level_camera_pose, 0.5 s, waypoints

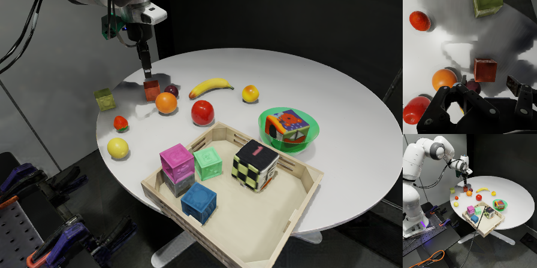R -196 349 728, -3 100 4, -30 -5 95, 79. Camera 461, -2 66 75, 100 2 0
R451587432497600504470495595079

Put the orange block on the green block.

R451590435500600500472500596080
